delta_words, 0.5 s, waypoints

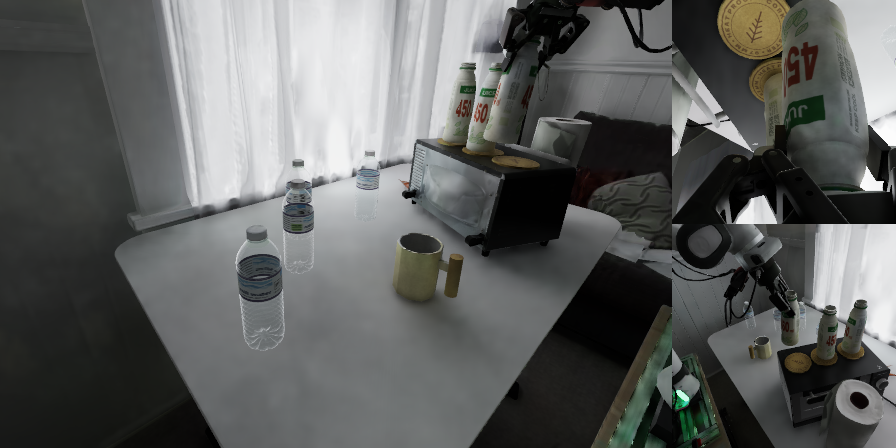R 360 -3 707, -5 88 47, -100 -4 -4, 56. Camera 399, 1 44 90, 100 -3 0

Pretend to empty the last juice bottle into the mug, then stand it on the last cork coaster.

R right 45 down 21 away 24 tipaway 1 ccw 3 tipright 1 close 40
